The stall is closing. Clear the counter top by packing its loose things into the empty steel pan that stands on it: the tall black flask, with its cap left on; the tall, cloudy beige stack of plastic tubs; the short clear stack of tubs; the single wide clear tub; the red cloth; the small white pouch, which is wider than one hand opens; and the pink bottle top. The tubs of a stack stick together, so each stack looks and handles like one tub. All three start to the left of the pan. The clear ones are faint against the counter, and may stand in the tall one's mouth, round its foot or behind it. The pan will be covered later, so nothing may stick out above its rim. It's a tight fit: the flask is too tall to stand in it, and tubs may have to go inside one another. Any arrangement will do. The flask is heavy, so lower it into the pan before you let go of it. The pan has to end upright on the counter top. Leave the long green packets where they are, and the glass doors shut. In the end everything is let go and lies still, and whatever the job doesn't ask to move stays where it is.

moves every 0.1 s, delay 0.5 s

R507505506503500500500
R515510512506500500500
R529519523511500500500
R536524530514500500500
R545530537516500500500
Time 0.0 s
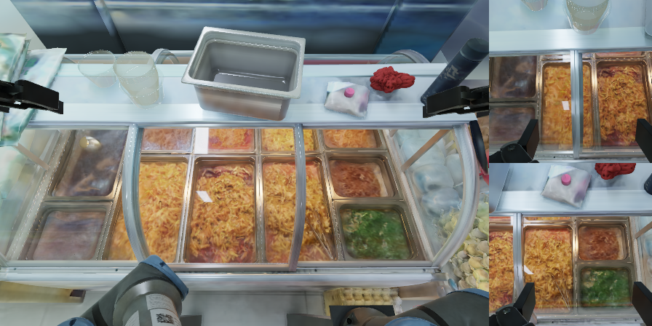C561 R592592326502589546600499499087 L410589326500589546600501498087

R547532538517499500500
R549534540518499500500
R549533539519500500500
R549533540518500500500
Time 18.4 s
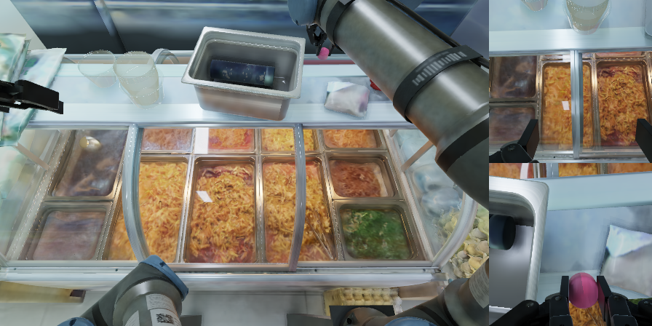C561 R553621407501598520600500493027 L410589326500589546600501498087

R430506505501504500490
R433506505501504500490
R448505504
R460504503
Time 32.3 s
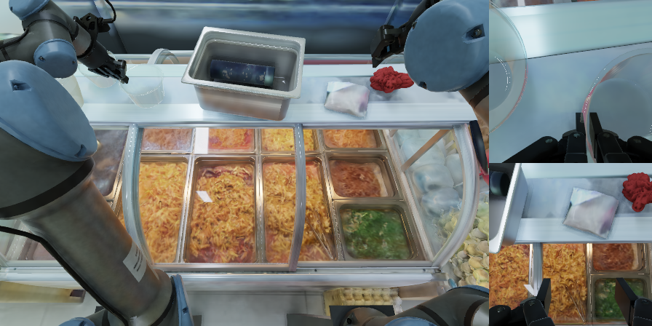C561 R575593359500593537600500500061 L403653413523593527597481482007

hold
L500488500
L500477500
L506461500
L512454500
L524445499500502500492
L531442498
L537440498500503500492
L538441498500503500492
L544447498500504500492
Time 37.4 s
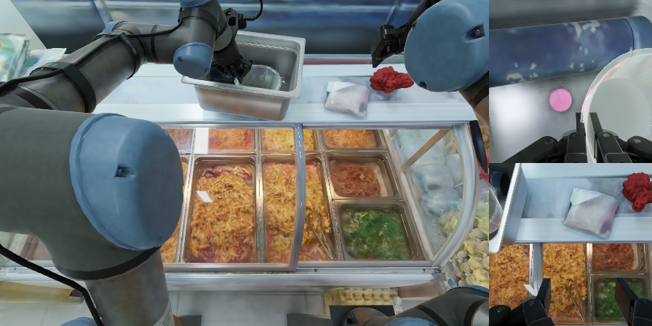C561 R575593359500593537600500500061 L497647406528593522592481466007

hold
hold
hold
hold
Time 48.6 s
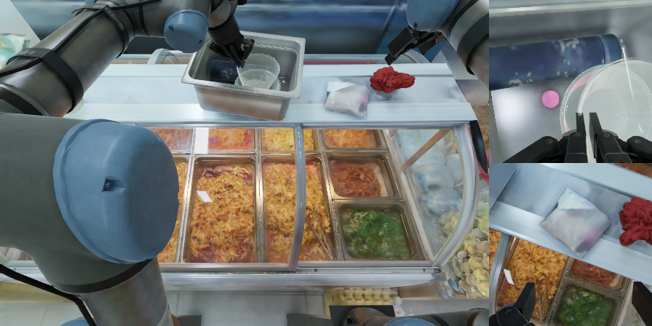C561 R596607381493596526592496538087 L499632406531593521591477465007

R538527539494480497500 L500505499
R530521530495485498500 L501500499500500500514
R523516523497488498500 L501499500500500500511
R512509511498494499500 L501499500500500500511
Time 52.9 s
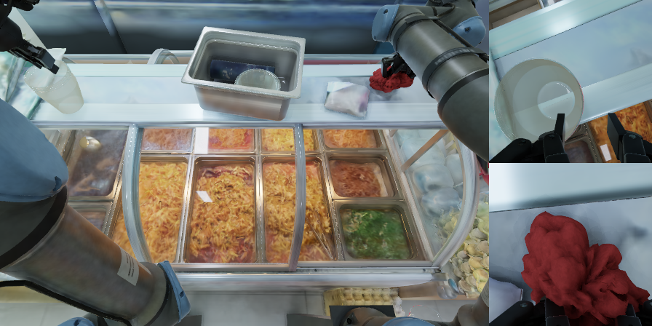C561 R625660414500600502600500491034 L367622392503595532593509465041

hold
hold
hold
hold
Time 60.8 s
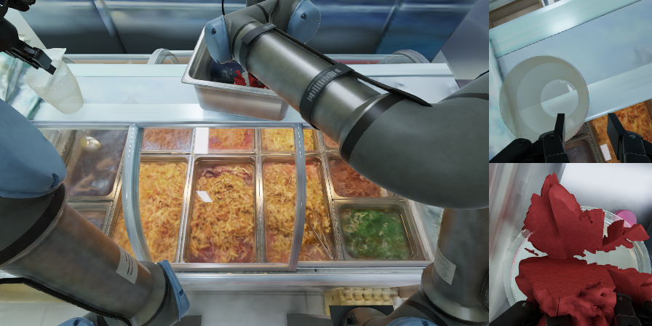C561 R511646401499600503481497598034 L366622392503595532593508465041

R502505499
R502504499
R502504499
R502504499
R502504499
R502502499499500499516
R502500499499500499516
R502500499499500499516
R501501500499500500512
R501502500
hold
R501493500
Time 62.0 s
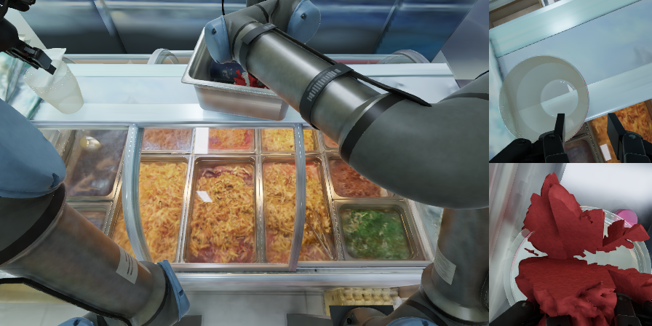C561 R511646400500600502481498598035 L366622392503595532593508465041

R501484500
R500475501
R500471501
R500470501
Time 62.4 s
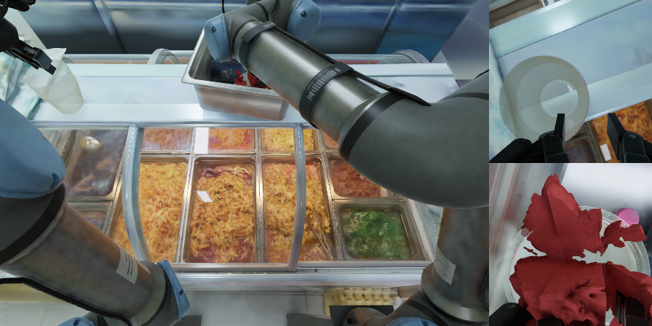C561 R512646400500600501481499598049 L366622392503595532593508465041

R500470500
R498464499
R497458498
R497459498
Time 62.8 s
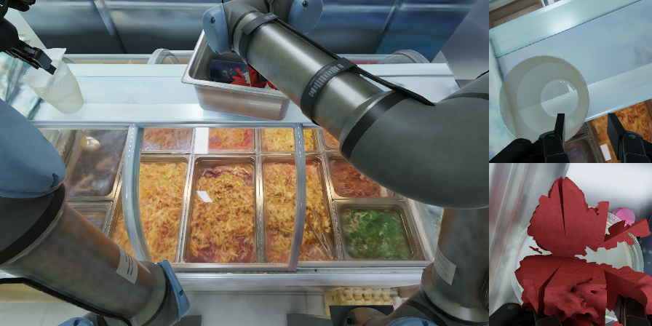C561 R512640400500600501481499598049 L366622392503595532593508465041

R497465499
R498480499
R499491500
hold
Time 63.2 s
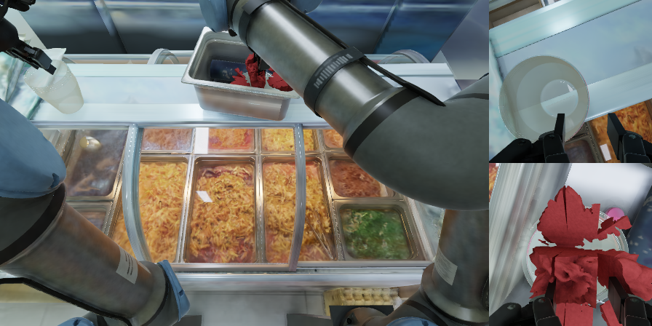C561 R511629400500600501481499598049 L366622392503595532593508465041

hold
hold
hold
R508500501501506500514 L501509504
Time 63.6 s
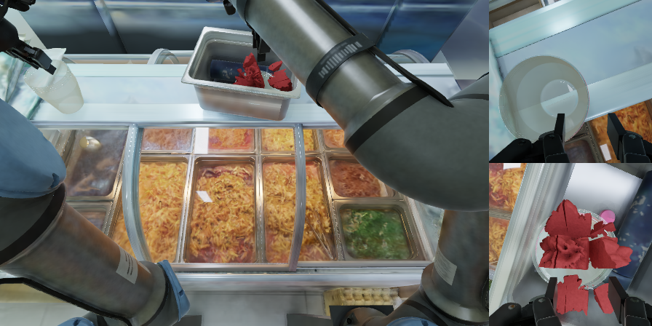C561 R511618400500600501481499598049 L366622392503595532593508465041

R516500502502512501514 L502518507
R530500503503523502513 L503527511501500501500
R538498504504529503500 L503528511
R546499505504535504500 L502526510
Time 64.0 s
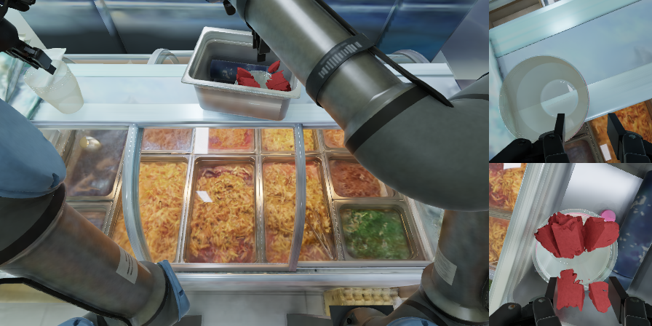C561 R511618400500600501481499598049 L366622392503595532593508465041

R547499505504536504500 L502522508
R549501505504537504500 L501519507
R548501505504537504500 L501519507
R549504505504537504500 L501512504
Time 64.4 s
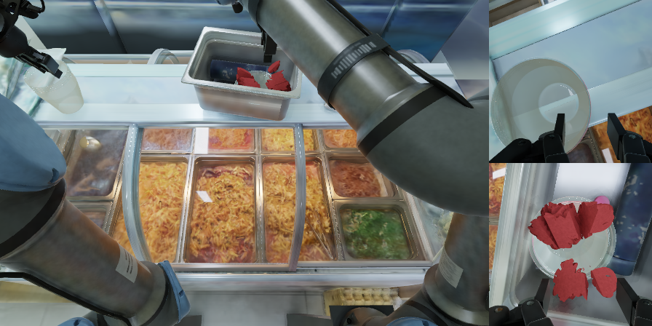C561 R518618400499600504500496600063 L367629394503595532593509466041

R549506505504537504500 L501506501
R549510505504537504500 L501500500500500500460
R549511505505537503500 L500499500500500500460
R549514505504536503500 L500499500500500500460
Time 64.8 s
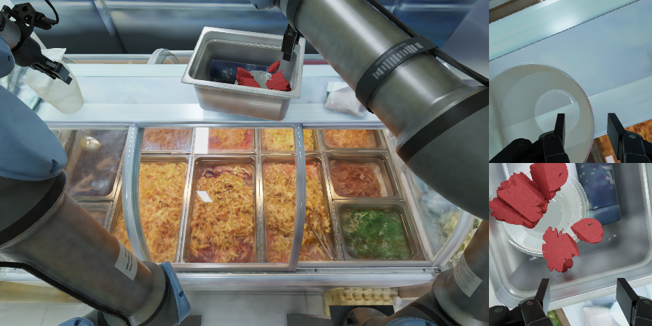C561 R535619402497599510545493589063 L367637397502595533593509466041

R549516505504536503500 L500499500500500500473
R549519505504537504500 L500499501500500500487
R549521505505537504500 L500499500500500500491
R547520504505536504500 L500500500500500500491
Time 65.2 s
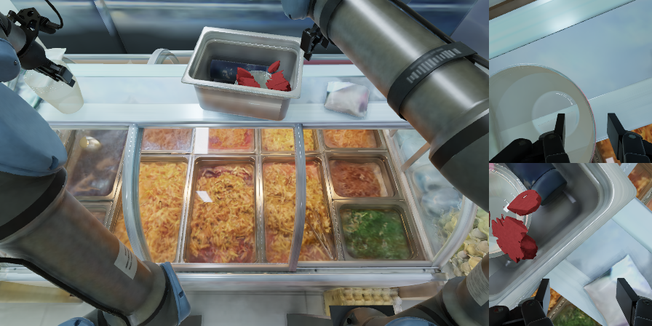C561 R553622404498599516581492558063 L368639398503595532593509466034

R546520504504534504500 L500500500500500500491
R536516503503527503500
R529514503502521502500
R514508501501511501500
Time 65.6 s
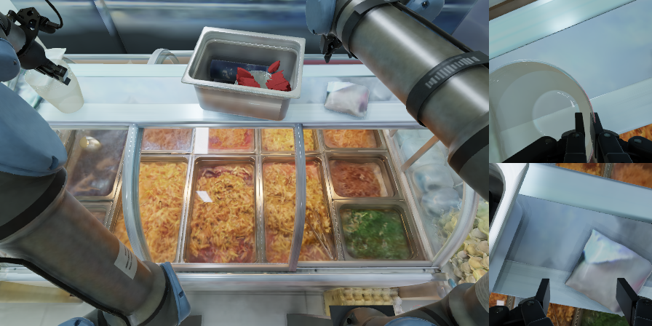C561 R570628406503598521599494514063 L367639398503595532593509466009

R507504500500505500500
hold
hold
hold
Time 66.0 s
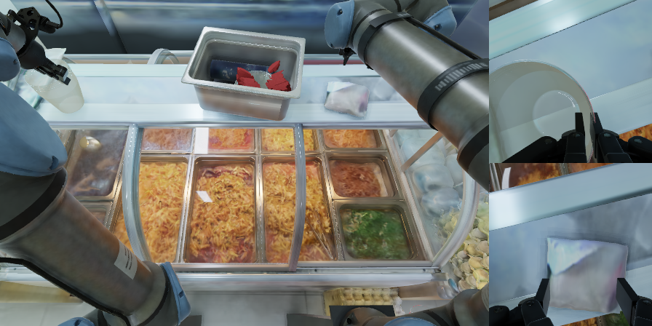C561 R585634408507597524597499475063 L368639398503595532593509466009

hold
L500487500
L500475500
L515462501
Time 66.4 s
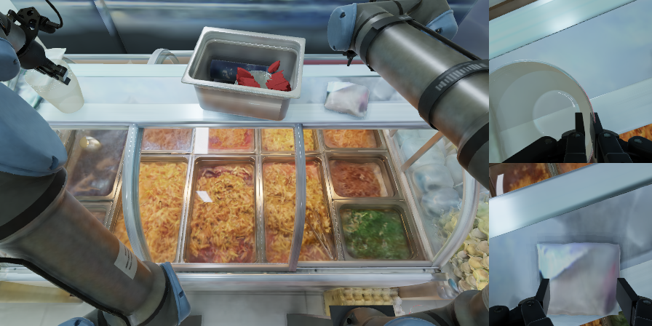C561 R588636408509597524595500468063 L368639398503595532593509466009

L530459501
L551459502
L559461502
L567463502
L566463502
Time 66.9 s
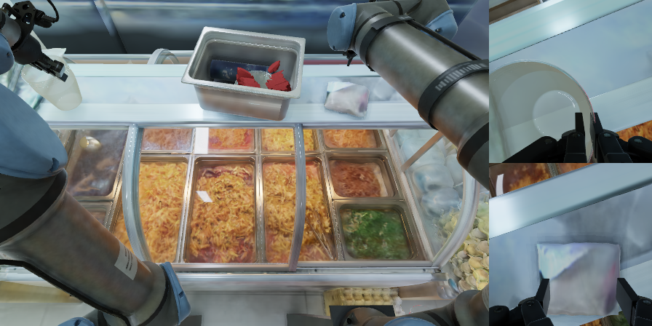C561 R588636408509597524595499468063 L368634398503595532593509466009

L566463502
L566463502
L566463501
L566464501
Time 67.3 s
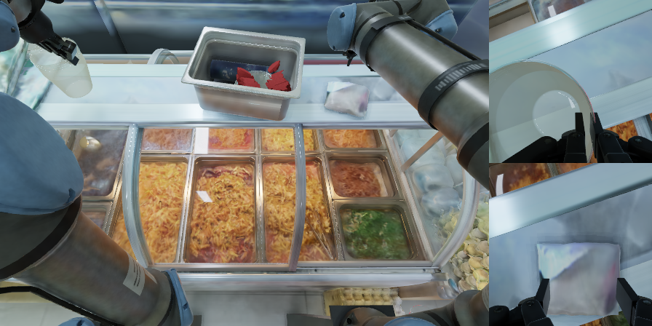C561 R588636408509597524595499468063 L386620398503595532593509465009

L566464502
L566464502
L567467502
L568472502
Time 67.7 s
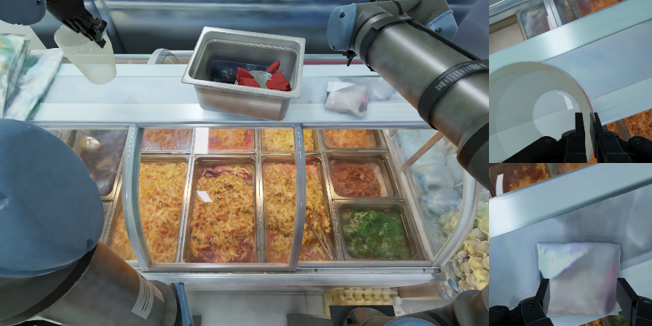C561 R588636408509597524595499468063 L411607399503595532593509465009

L571481503
L573488503
L574501502
L573509502
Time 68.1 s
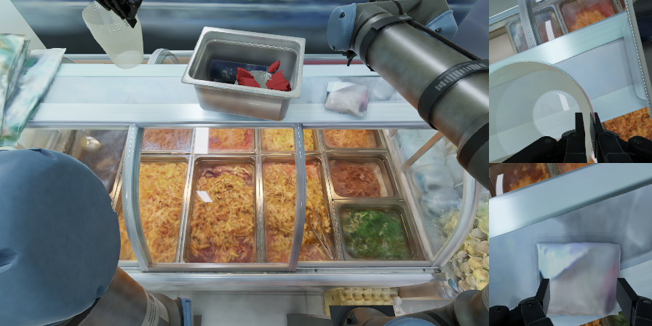C561 R588636408509597524595499468063 L435594399503595532593509466009

L569518502499501500491
L566520503
L552517503
L540513502
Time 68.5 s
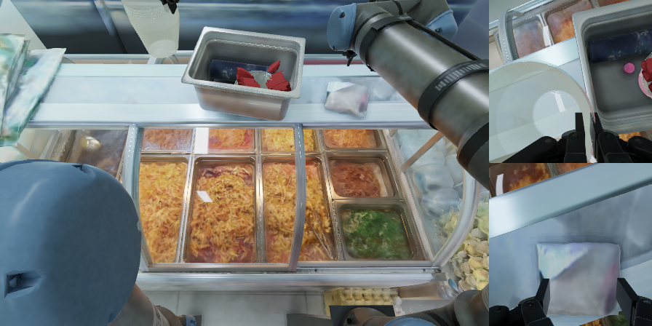C561 R588636408509597524595499468063 L462587400503595532593509466009

L520506502
L509503501
hold
hold
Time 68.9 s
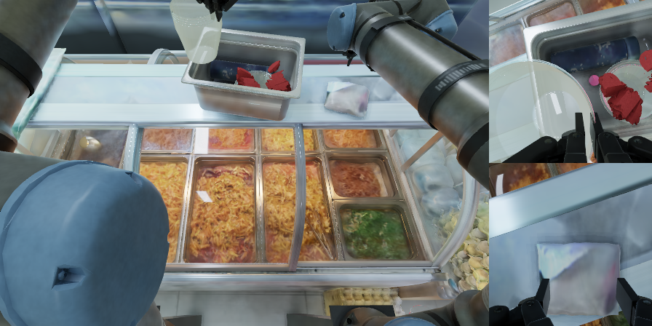C561 R588636408509597524595499468063 L487593400503595531593509465008

hold
L497513499
L495525498
L492539497
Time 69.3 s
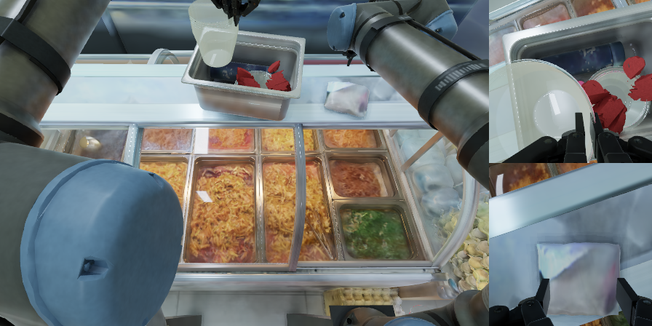C561 R588636408509597524595499468063 L494595401503595531593509465008

L492541498501500499491
L494542498
L497539499
L500536500
L501537500
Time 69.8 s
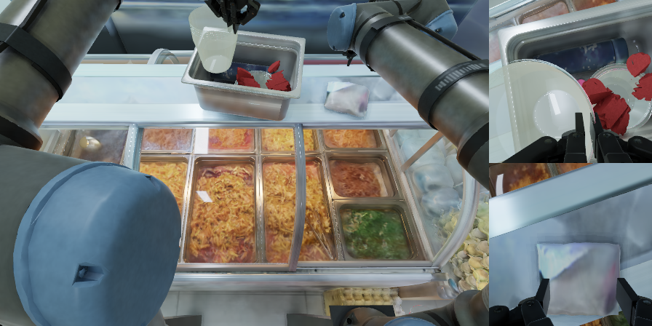C561 R588636408509597524595499468063 L493602400503595531593509465008

L502533500
L502528499
L502522499
L501521499
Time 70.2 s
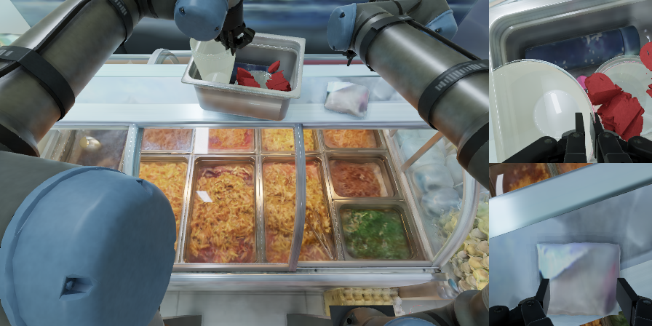C561 R588636408509597524595499468063 L492615400503595532593508465008

L501520500
L501520500
L501513500
L500506499
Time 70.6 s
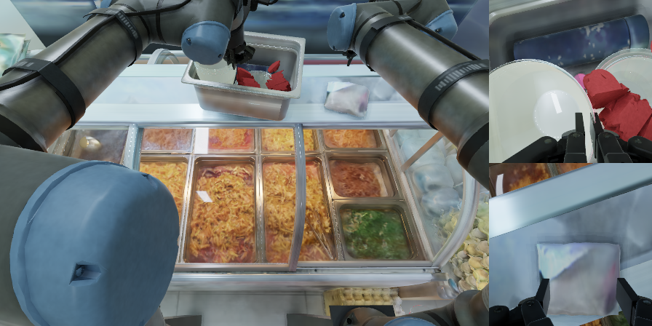C561 R588636408509597524595499468063 L492628400504595532593508465008

L500501500500500500514
L500501500500500500510
L500500500500500500510
hold
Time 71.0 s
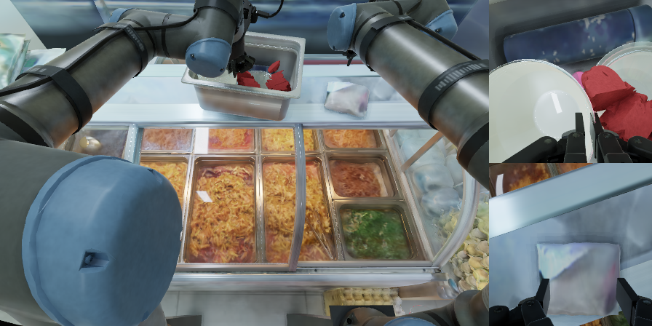C561 R588636408509597524595499468063 L493635400504595532593508465008

hold
hold
hold
hold
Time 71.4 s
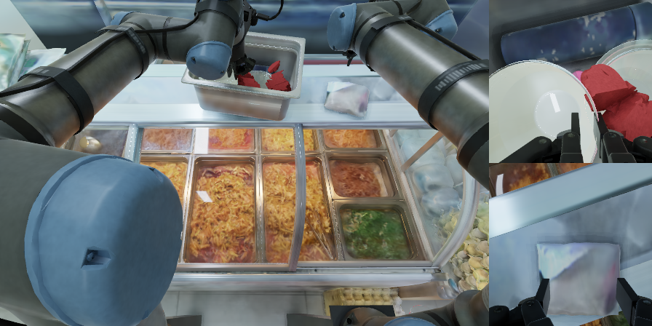C561 R588636408509597524595499468063 L493636400504595532593508465018

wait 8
R502509508 L500488496
R505519515 L500476492
R509532525 L507460496
R512538530 L515454502
R512541533 L524464506497513503540
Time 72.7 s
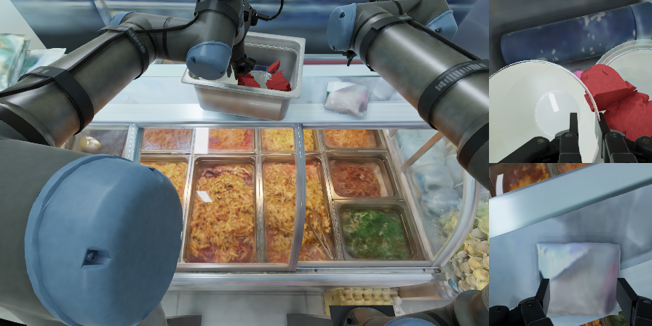C561 R588636408509597524595499468063 L493636400504595532593508465018

R512540531 L528479505493526507540
R508534521 L533490504490536509540
R506530513501500501500 L535491504490536509537
R502525505 L529495503492530507526
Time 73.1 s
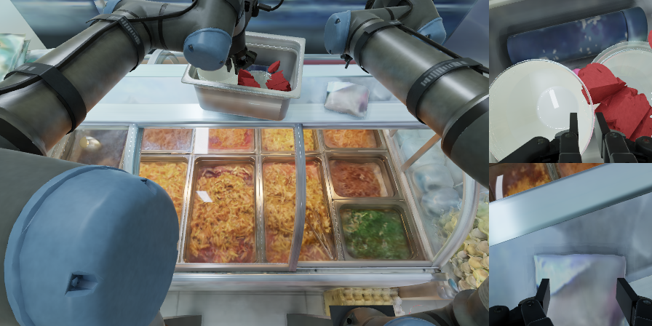C561 R590644414509597524595499468063 L494627398503595531593508465018

R502527502 L523496503494523505514
R498520493 L512498501497512503500
R496515486 L506499501498505501500
R492506476
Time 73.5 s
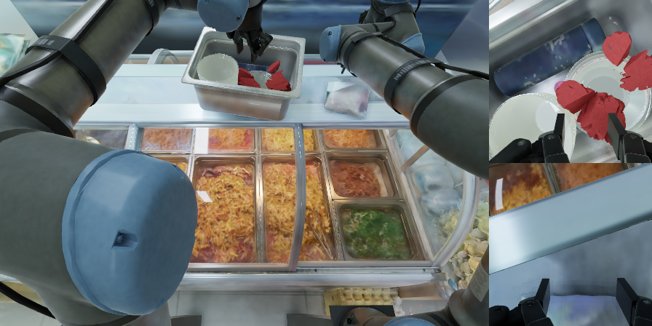C561 R594658424509597524595499468063 L504618400504598522576511436048

R491500472
R491498471
R492498473
R495498479
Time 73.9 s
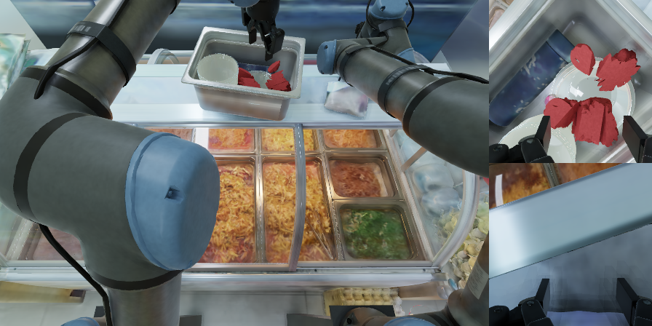C561 R594666424508597525595500468063 L512617401503599514556510418068

R498498482
R501499485
R501499484
R500498490
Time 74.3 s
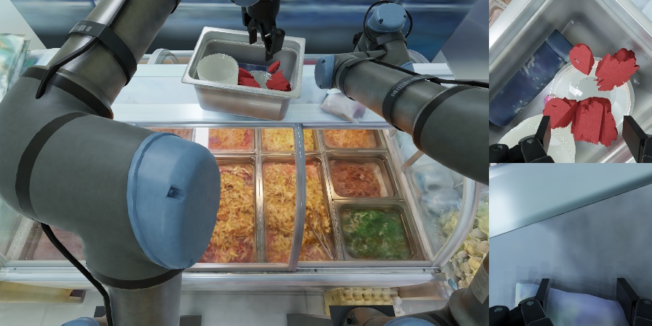C561 R590667414508597524595500468063 L512617401503599513556510418068

R500498496
R500486502
R500474504
R498462500504504503500
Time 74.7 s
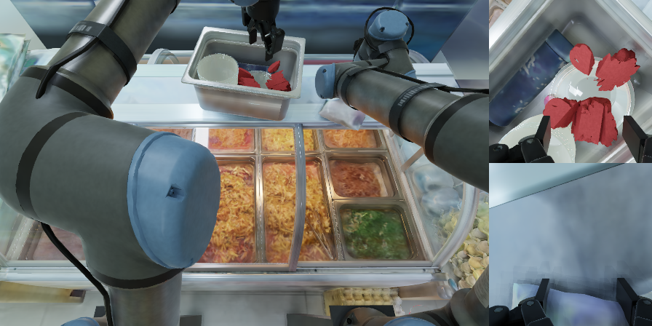C561 R590667407508597525595500468063 L512617401503599513556510418068

R496460494508508506500
R493468480515517512491
R491477472520523515491
R489483466524527518491
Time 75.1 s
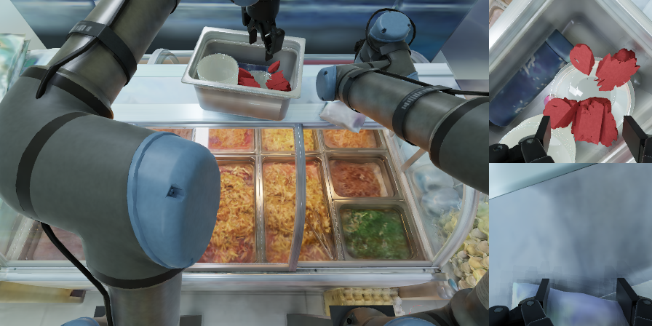C561 R590665405508597524595500468063 L512617401503599513556510418068

R488483466524527518500
R489486466524527518500
R489488466524527518500
R490495467524527518500
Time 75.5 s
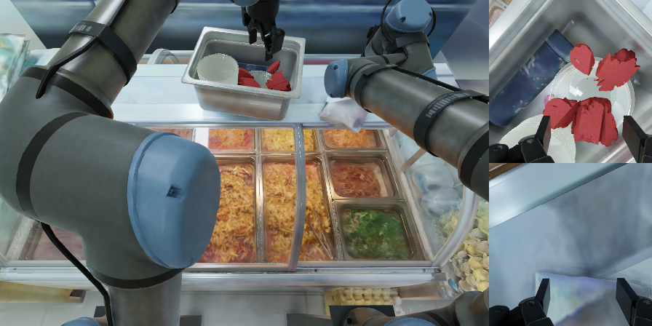C561 R588653402503593536589514456059 L512617401503599513556510418068

R490500467524527519500
R490511468524527518500
R490518467524527518500
R491527469523526517500
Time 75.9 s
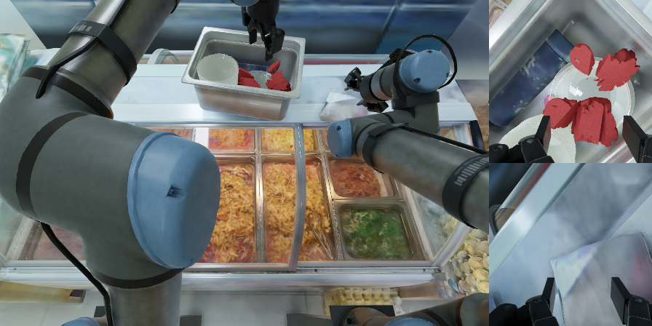C561 R583647389501578562563548439054 L512617401503599513556510418068

R492530470522526518500
R493527476518521514500
R495521481514516511500
R498510491507508505500
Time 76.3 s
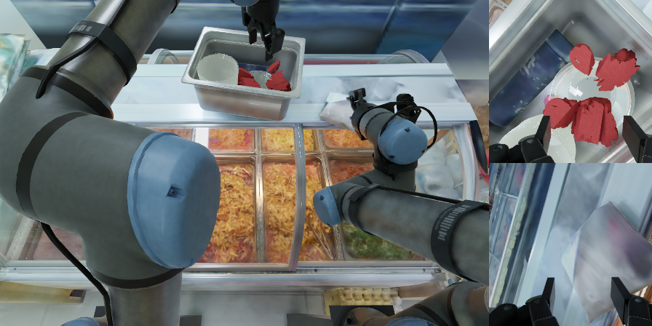C561 R580649377510556582526578443054 L512617401503599513556510418068

R500505496503503502500
hold
hold
hold
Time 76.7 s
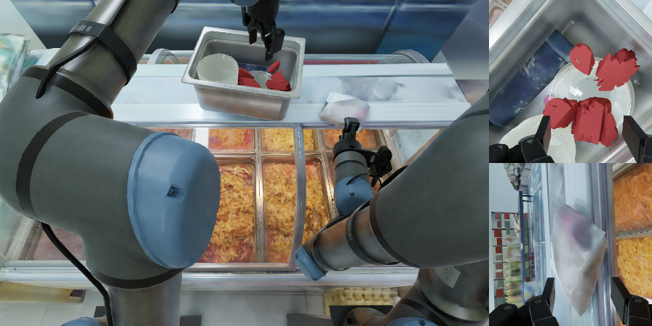C561 R577658367527537589494593463054 L512617401503599513556510418068

hold
L505505499500507499491
L511510498499514498491
L520518497497525497492
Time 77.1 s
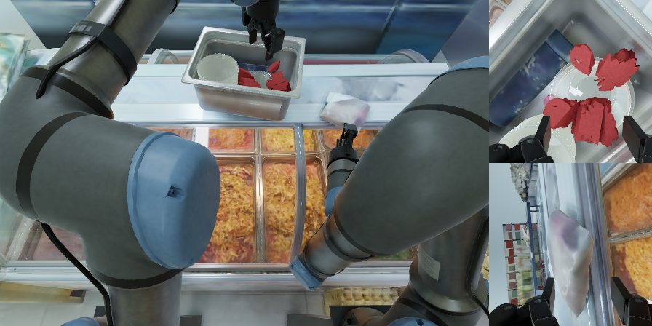C561 R576660366530534589489594468054 L512617401503599513556510418068

L525522496496531496500
L529525496496535495500
L528524495496535495500
L523522496497528496500
L518521497497522497500
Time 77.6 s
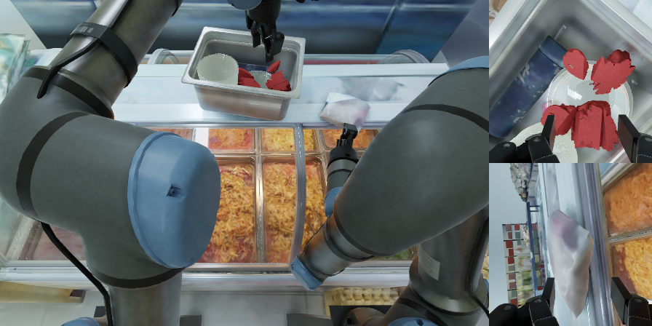C561 R576660366530534589490594468054 L514619401506599512547508412059

L512521498498511498500
L510523498499505499500
L507524498
L506525498
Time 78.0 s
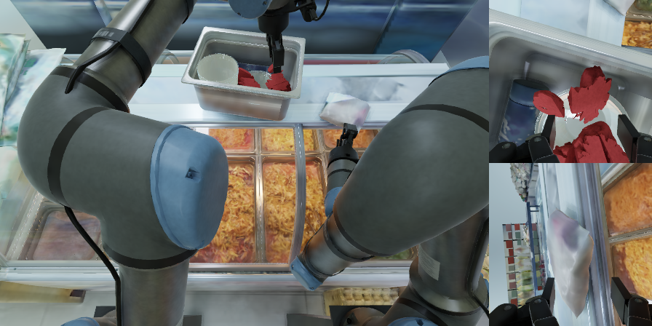C561 R576660366530534589489594468054 L524627399515599503506502400059

L504524499
L504522500500498500500
L502514507500490500491
L500506513500482501491
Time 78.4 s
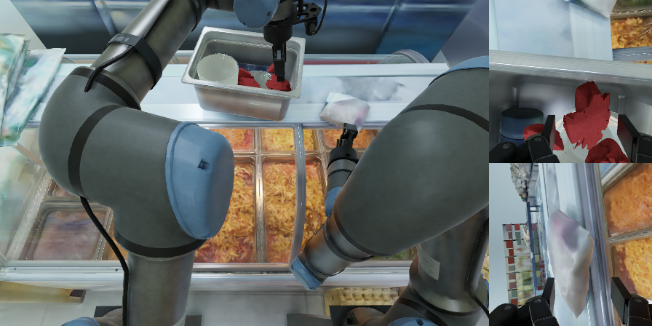C561 R576660366530534589489594468054 L528635399518598499492500400059

L497501517499477501491
L495500518500477500500
L493500517500477500500
L492500517500477500500
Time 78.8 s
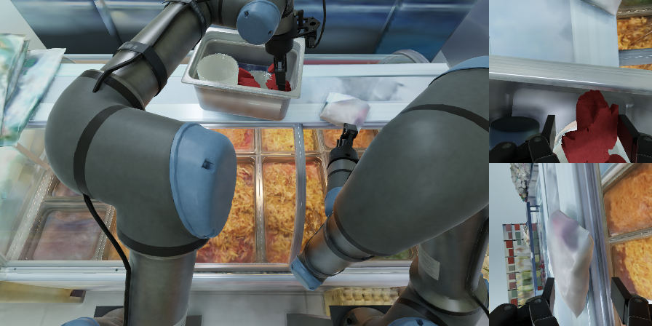C561 R576660366530534589489594468054 L530643399518598499494500400059

L491501516500476500500
L490501516500476500500
L488500514500477500500
L487501514499477500500
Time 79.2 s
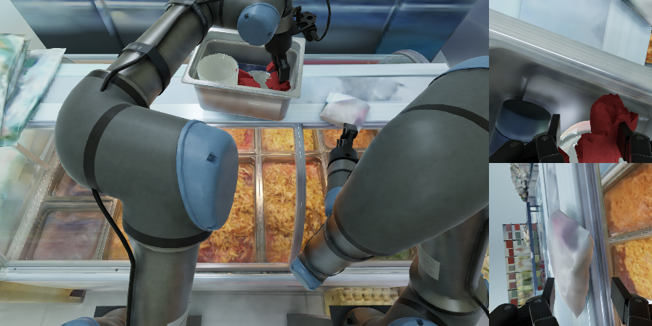C561 R576660366530534589489594468054 L529644405517598504521500402050

L486500512500477500500
L485501511500476500500
L485500509500478500500
L485498508500480500500
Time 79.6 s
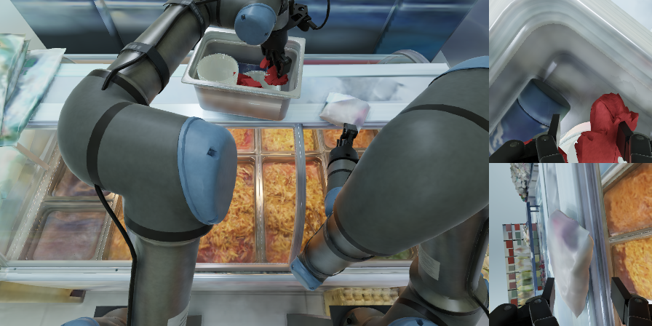C561 R576660366530534589489594468054 L526644411515598509550500413050

L491497504500489500500
L496498501501495500500
L500498499
L500498499
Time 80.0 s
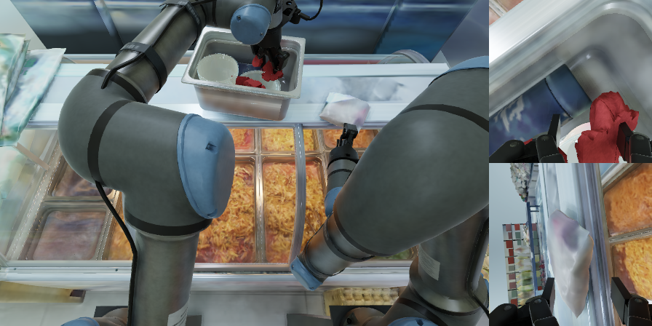C561 R576660366530534589489594468054 L521645416512598512573500432050

L500497499
L500497499
L500498499
hold
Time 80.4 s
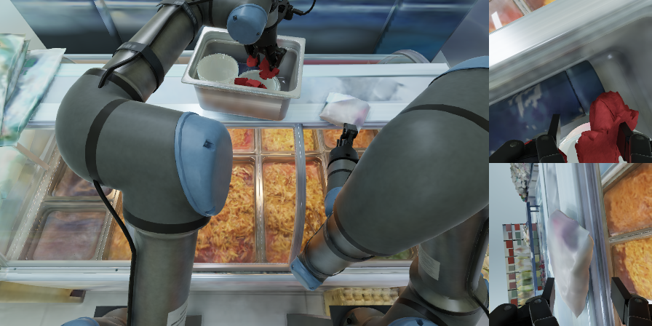C561 R576660366530534589489594468054 L518645417510598514582500442050

hold
hold
hold
hold
